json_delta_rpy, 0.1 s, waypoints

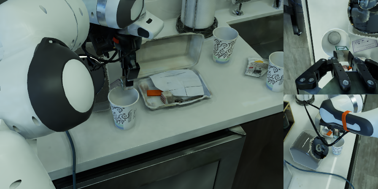R 607 -250 162, -3 3 -100, 100 0 -3, 29. Camera -193 -38 859, 70 -22 -68, -30 -95 0

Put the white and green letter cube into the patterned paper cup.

{"arm": {"position": {"x": -9.5, "y": 10.2, "z": 1.8}, "rotation": {"roll": -1.5, "pitch": -1.3, "yaw": -1.3}, "grip": 0.00}}
